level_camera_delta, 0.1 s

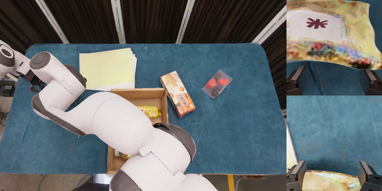R -316 807 278, 0 100 -1, -28 -1 -96, 60. L -423 801 319, 49 84 -22, -41 0 -91, 60. Camera 876, 1 94 33, 100 -1 0

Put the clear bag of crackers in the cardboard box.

R511474499501499502501 L522477488498498498501
